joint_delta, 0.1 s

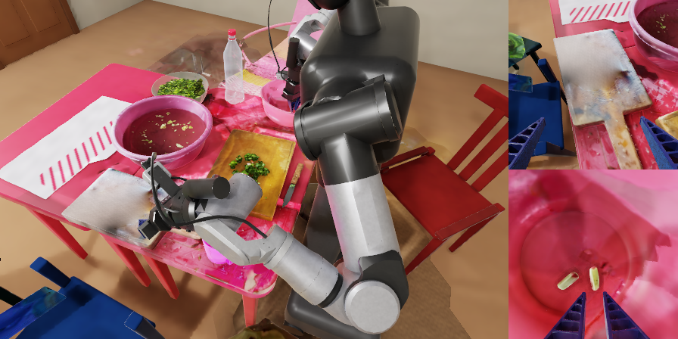R joints -41 -99 77 -128 -59 46 -3, 202 -376 40, 11 -6 -99, -51 -86 0, 20. L joints 24 37 28 -142 55 58 95, 349 332 204, 80 -18 -57, -24 -97 -3, 103. Camera -8 623 793, 24 -62 -75, -93 -37 1

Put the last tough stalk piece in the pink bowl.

R500500500501499500500499
